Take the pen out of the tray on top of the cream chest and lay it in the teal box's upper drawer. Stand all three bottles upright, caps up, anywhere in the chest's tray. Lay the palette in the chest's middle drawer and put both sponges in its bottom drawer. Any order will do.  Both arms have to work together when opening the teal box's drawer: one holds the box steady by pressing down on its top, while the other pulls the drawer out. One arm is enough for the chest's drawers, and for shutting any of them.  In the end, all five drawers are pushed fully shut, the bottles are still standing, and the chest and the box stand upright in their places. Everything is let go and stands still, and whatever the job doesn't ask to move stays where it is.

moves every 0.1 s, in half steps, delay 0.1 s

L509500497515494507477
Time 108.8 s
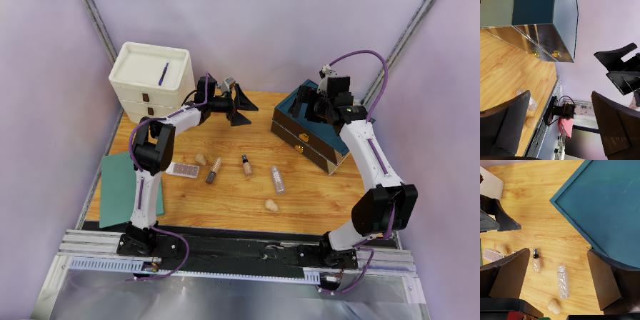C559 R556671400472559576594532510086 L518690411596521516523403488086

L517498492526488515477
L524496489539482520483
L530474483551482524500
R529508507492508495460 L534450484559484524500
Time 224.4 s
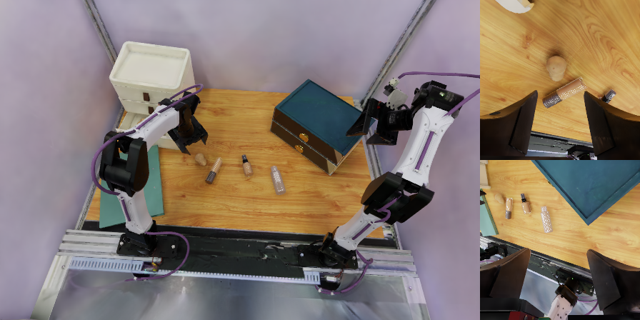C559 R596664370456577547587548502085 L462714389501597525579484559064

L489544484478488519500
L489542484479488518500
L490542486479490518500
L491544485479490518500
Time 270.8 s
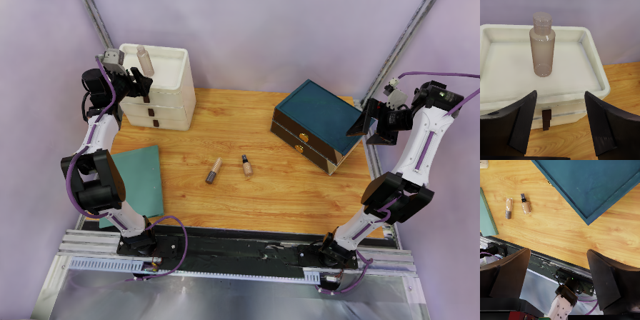C559 R596664370456577547587548502085 L419662426530513595595486472066

L569492456465502477500
L571478453465500477500
L564472456470500480500
L572470451467500481500
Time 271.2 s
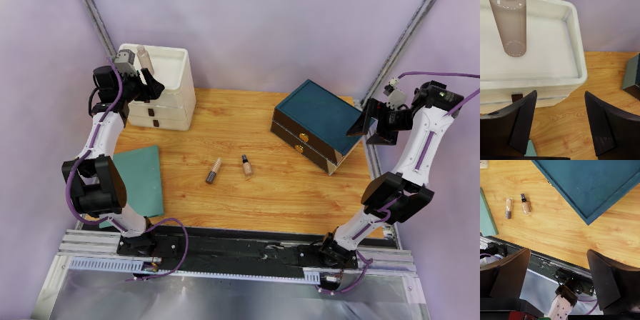C559 R596664370456577547587548502085 L430665421534528590592471474066

L573474449464500482500
L564480453466500483500
L570484450465500484500
L571492448459500486500
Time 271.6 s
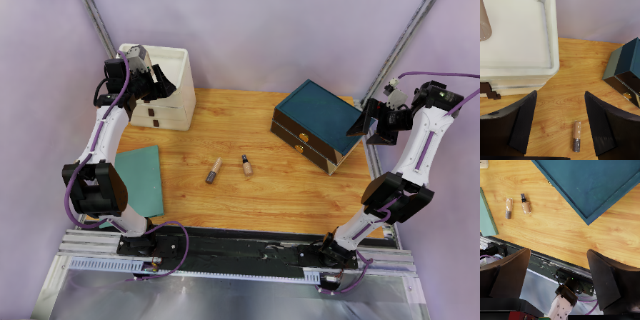C559 R596664370456577547587548502085 L441662416538539584589461477066

L566494452463500488500
L571502453460500488500
L570526455453500491500
L562536459454498494500
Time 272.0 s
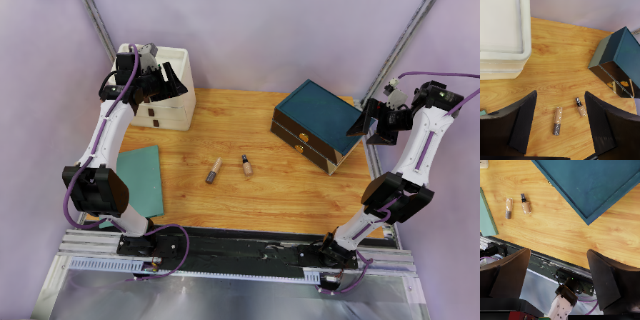C559 R596664370456577547587548502085 L453660410542549576587454482066

L565546458453498496500
L563548457453498496500
L559544460457496496500
L558552461458496499500
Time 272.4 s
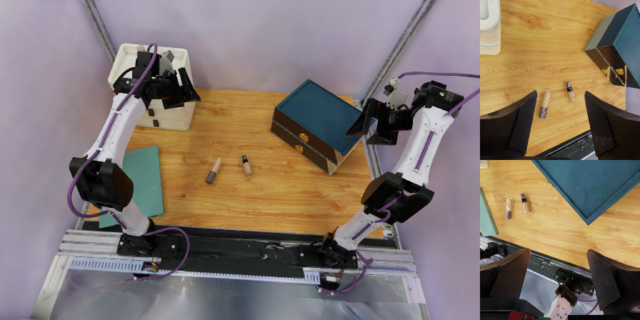C559 R596664370456577547587548502085 L463666404544563563586450490066

L555560462458496502500
L557564463460496503500
L541546474470496502500
L540546476472494503500
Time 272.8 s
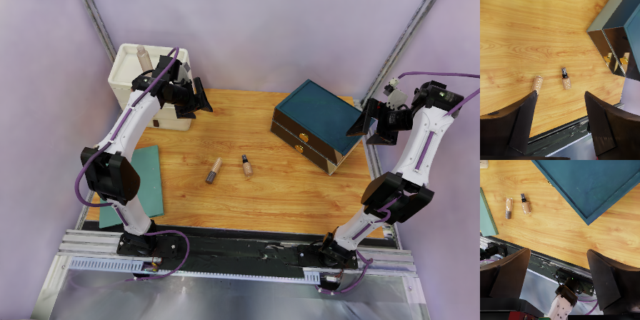C559 R596664370456577547587548502085 L473675399544575549586450499066

L541548477472494506500
L551556473469494508500
L547550475472496506500
L543554473473496509500
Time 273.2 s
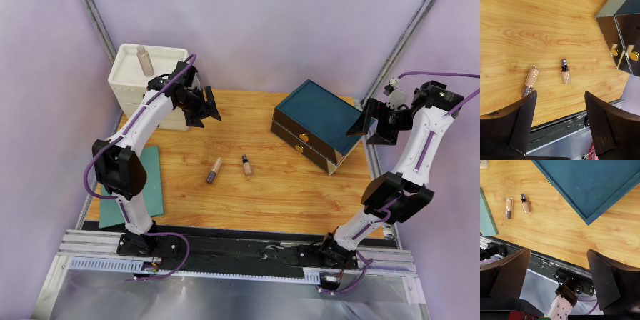C559 R596664370456577547587548502085 L480684396542582539588453506066

L541552474472494510500
L549556472471496512500
L542548475475496513500
L543554470474496514500
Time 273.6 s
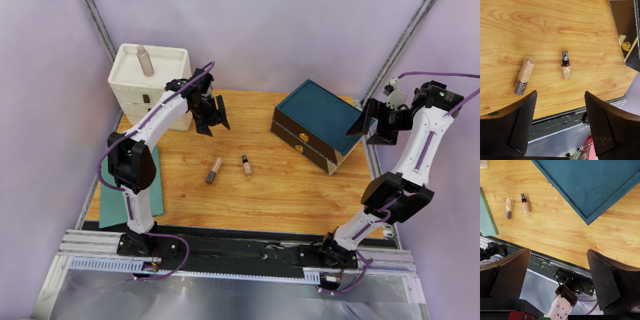C559 R596664370456577547587548502085 L488693393538588528590458511066

L541554469473494516500
L548556469474494519500
L540550471476496515500
L538556467475496520500
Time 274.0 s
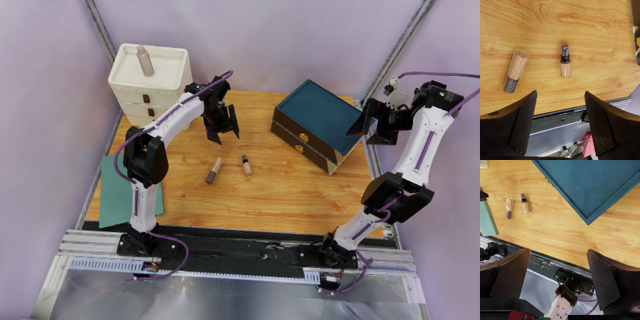C559 R596664370456577547587548502085 L496701389532593518593466514066

L536554466476494523500
L541556469476494523500
L533552467479496522500
L526548464479496522500
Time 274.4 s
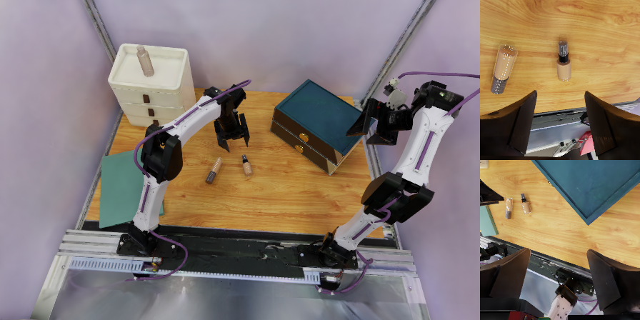C559 R596664370456577547587548502085 L504710386524597509595475517066

L517538470481494521500
L515528476485494519500
L511528476486494517500
L506526473486496517500
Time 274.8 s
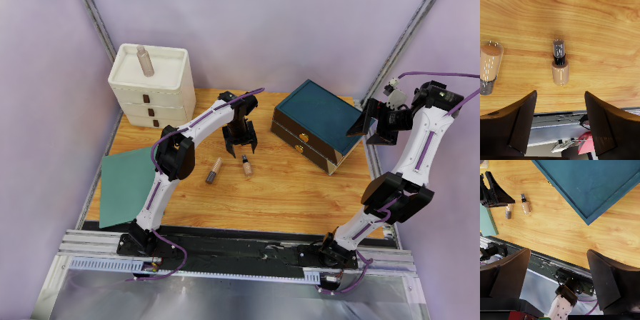C559 R596664370456577547587548502085 L509716384517598503597483518066

L502520475487496516500
L501516479489496514500
L499514480489496514500
L499514480489496514500
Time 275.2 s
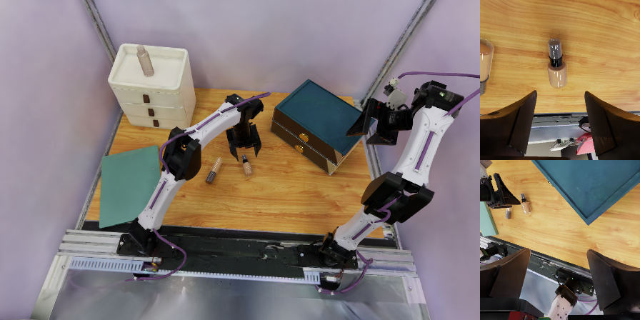C559 R596664370456577547587548502085 L512720382513599500597487519066

L498516477489496514500
L495514478490496512500
L490508479492496512500
L489502484493496510500
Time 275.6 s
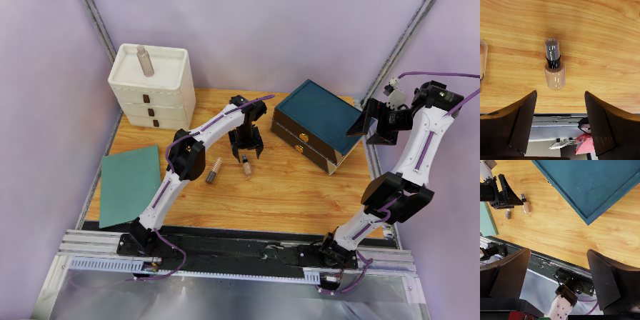C559 R596664370456577547587548502085 L514722381511599498598490519066

L489500488495496508500
L489500488495498508500
L490502486496498507500
L491504487496498507500
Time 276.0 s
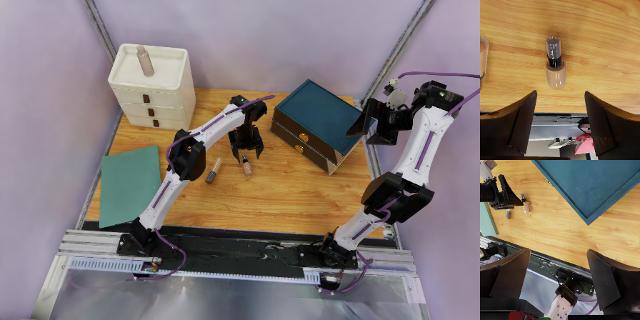C559 R596664370456577547587548502085 L513721381509600497598491520066

L494504491495498504500
L494504491
L496504495
hold
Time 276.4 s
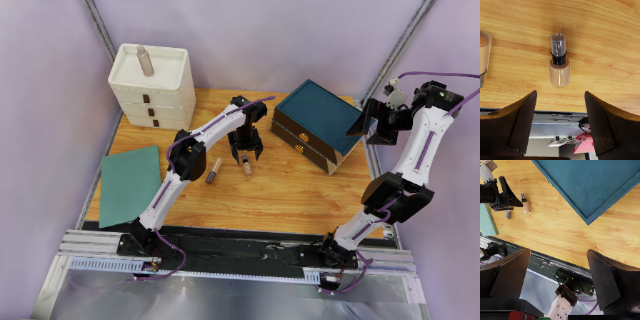C559 R596664370456577547587548502085 L512722380507600496598494521066

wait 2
L501526498497500501500
L502544497496498502500
L503550495495498504500
L510552499
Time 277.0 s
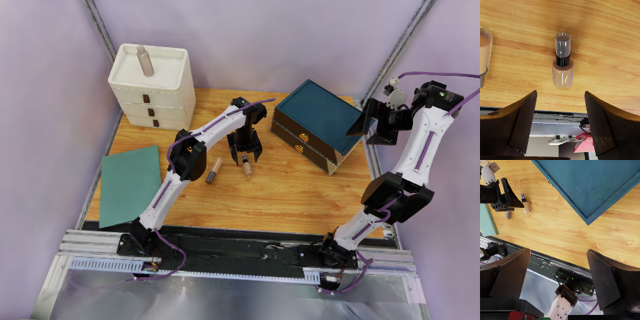C559 R596664370456577547587548502085 L511724378505600493598497521066

L513544501500498500500
L513538501
L512532503501498498500
L511530502
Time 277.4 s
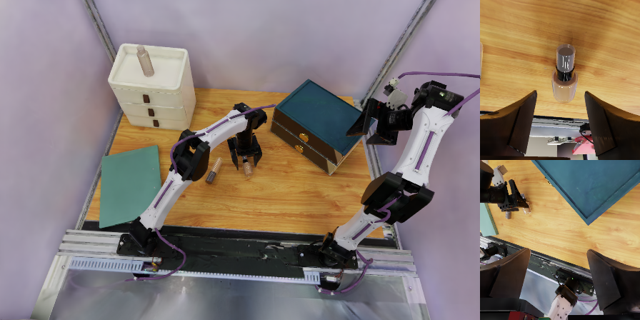C559 R596664370456577547587548502085 L512731378503600491597499522066

L509526504
L508526503
L509524504
L508524503
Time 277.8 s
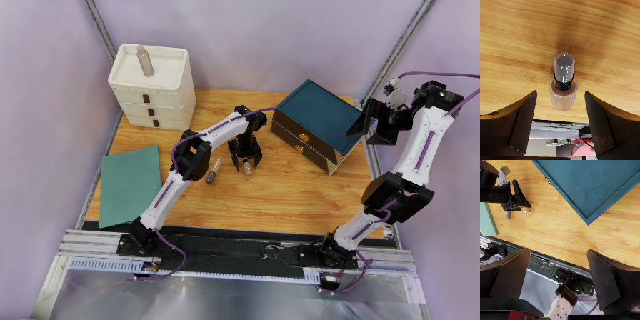C559 R596664370456577547587548502085 L512734378503600491597499523066

L508520503
L508514503
L508508503
L506506502
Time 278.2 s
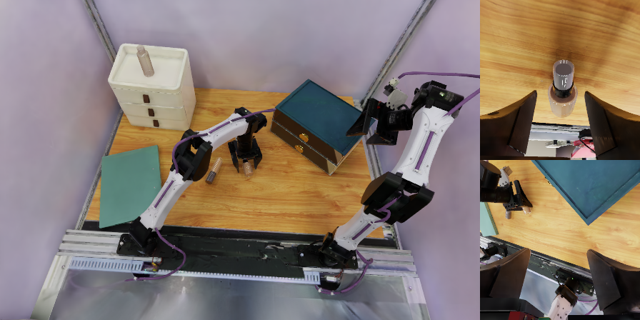C559 R596664370456577547587548502085 L512736378503600491597499523066

L507506500501500498460
L507506500500500500460
L506504499500500500460
L504504500500500500465
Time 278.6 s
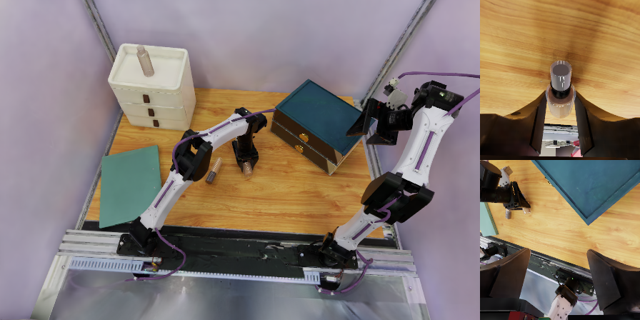C559 R596664370456577547587548502085 L512736378503600491597499523036

L506504502501500498465
L504504500500500500465
L504504500
L503504499
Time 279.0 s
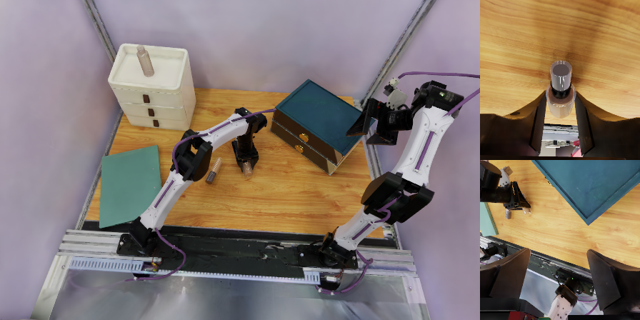C559 R596664370456577547587548502085 L512736378503600491597499523036

L502504501
hold
hold
hold
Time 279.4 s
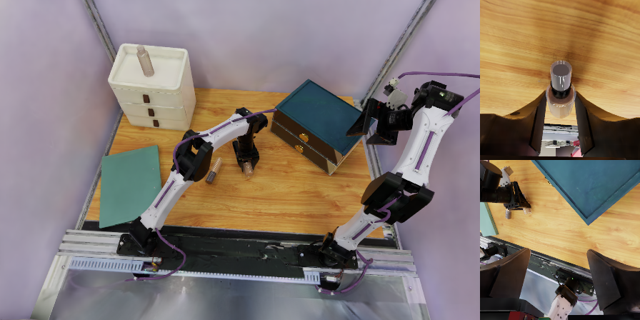C559 R596664370456577547587548502085 L513736378503600491597499523036

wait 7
L499468502509508489490
L499434502517516478490
L485402512528520468490
L474370526538524460490
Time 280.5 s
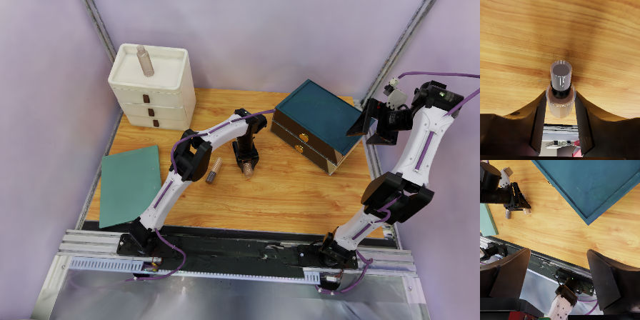C559 R596664370456577547587548502085 L512736377506600492598496521036

L459342549548522455490
L473350556544514457490
L463344569550512456490
L456352564552512460490
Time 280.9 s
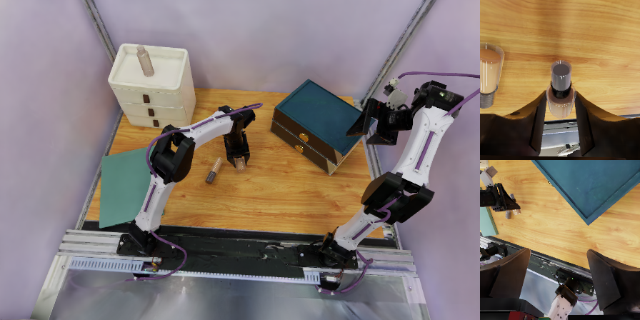C559 R596664370456577547587548502085 L505724380518598505597482514036

L437356557554516461490
L456370546545514467490
L457358556554514468490
L457354556558516469490
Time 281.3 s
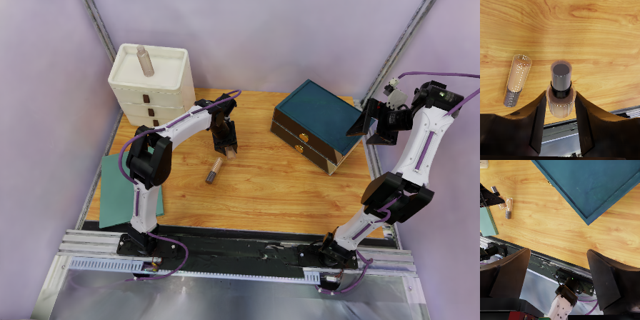C559 R596664370456577547587548502085 L496713387529594520595469509036

L441352550563516472490
L458366539554514475490
L451356550560512477490
L453354551565514480490
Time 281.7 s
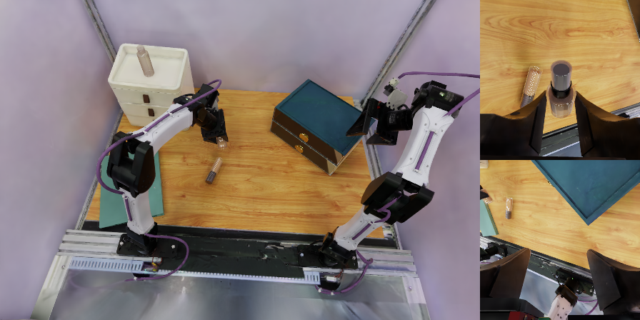C559 R596664370456577547587548502085 L487702393537586535592461500036

L439352551569514482490
L453368539559512486490
L450356544565512487490
L451352542569514490490
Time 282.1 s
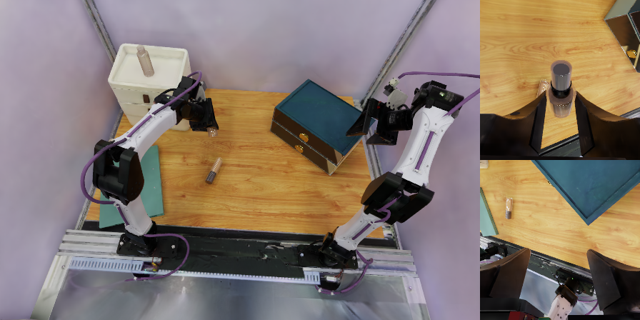C559 R596664370456577547587548502085 L478692399540577550590458491036

L441346543573514494490
L455360533563512495490
L450352537569510497490
L452350533571510501490
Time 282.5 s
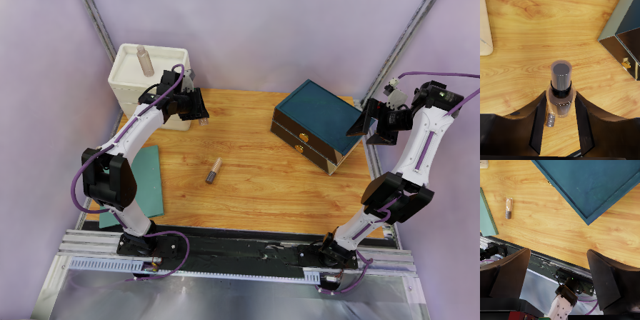C559 R596664370456577547587548502085 L470682405542566563590461481036

L439340539577510502490
L450354530567508503490
L450346530571508505490
L452342526574510510490
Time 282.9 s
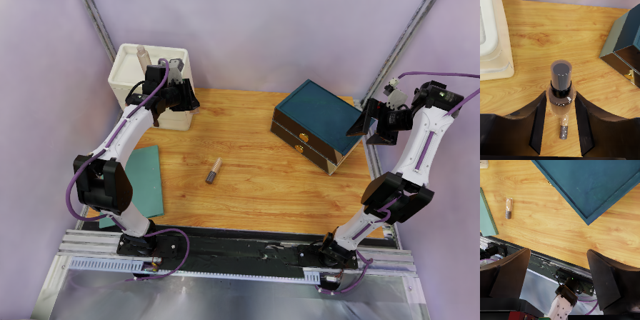C559 R596664370456577547587548502085 L462673411541553574591467474036

L463358517564510508490
L452348519569506511490
L447338520574504514490
L461350513566506512490
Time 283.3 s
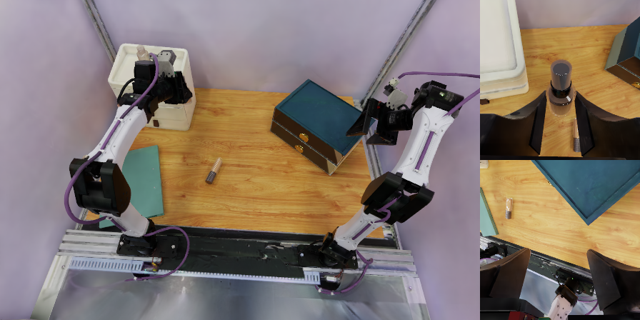C559 R596664370456577547587548502085 L456666416540542581592476468036

L447342516571504515490
L465360503559504512490
L450348511566502516490
L440362519560498515490
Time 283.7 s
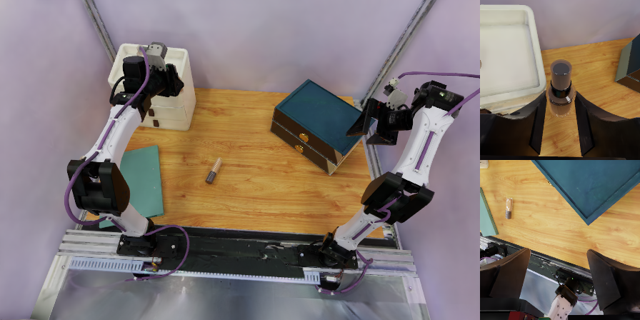C559 R596664370456577547587548502085 L449659421537531587593486466036

L427372529555494514490
L417386537549490513490
L443398530541494510490
L467416540537500509490
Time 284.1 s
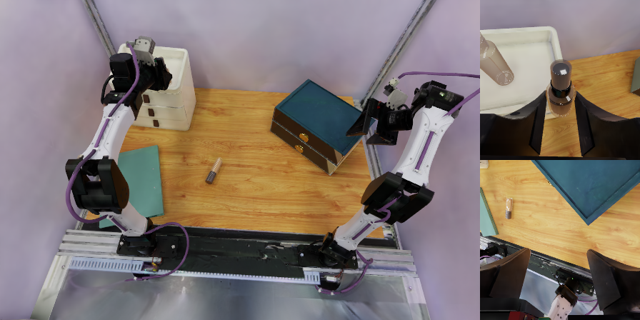C559 R596664370456577547587548502085 L438655427531523592595493470036

L485424550535504508490
L490426560538504508490
L489422547536504507490
L492418538536504507490
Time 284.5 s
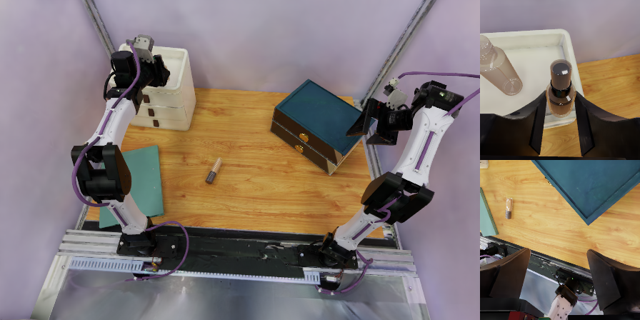C559 R596664370456577547587548502085 L435661436530524592595494471036

L497404531538504508490
L498394532541504507490
L500396529538504508490
L502400523536506507490
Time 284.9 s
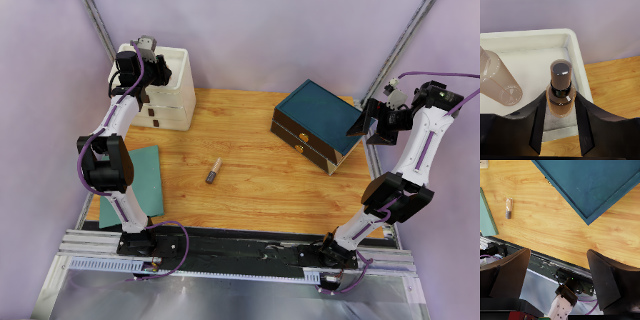C559 R596664370456577547587548502085 L435665442530523593595494471036

L503402518533506507490
L500398514534504506490
L504396512536506507490
L504396512536506507490
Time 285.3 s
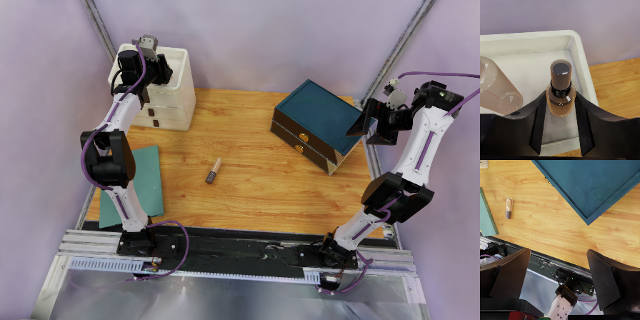C559 R596664370456577547587548502085 L435667445530523593595494471036

L501396513534506506490
L502394508533504507490
L501394503533504507490
L502394497532504506490
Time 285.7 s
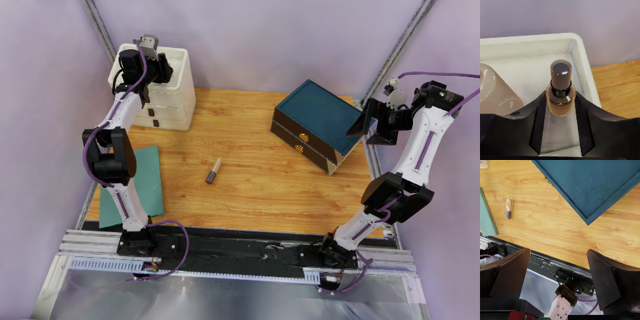C559 R596664370456577547587548502085 L435668448530522593595494470036

L499394497532504506490
L499394497532504506490
L500394496532504506490
L500400496530504505490
L503416492526504505490
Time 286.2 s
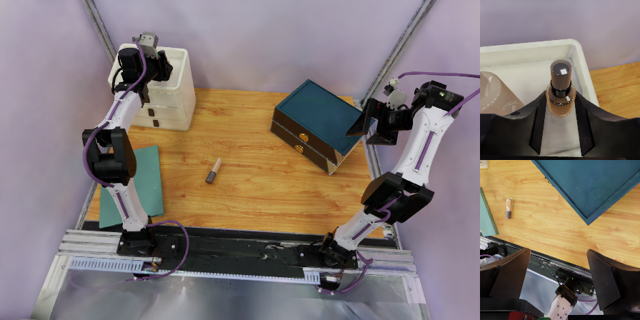C559 R596664370456577547587548502085 L435664448531519593595497470036

L502434489519502503490
L503448488513502501490
L501466491507500500490
L499488494
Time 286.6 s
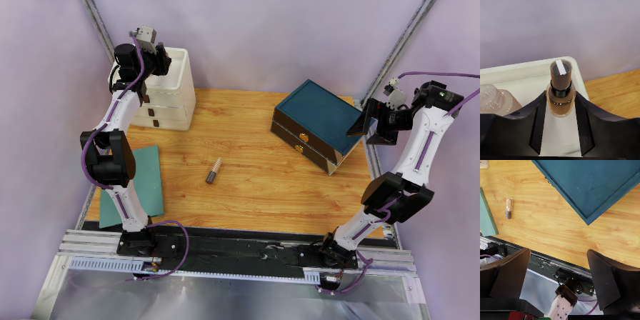C559 R596664370456577547587548502085 L435655448532510594595502468036

L499510502
L498522503494498498490
L498522503494498498490
L498522503494498498490
L498522503494498498490
L498522503493498500490
L498522503493500500490
L498522503493500500490
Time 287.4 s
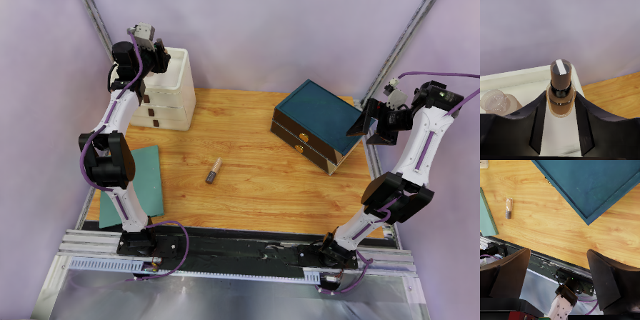C559 R596664370456577547587548502085 L436652447532507594595502468036

L499518502
L501516503
L500512504
L500510504
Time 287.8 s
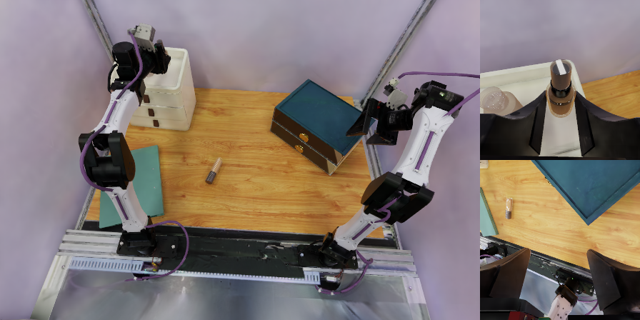C559 R596664370456577547587548502085 L436653447532509594595502467036

L500508504
L501504503
hold
L500494500
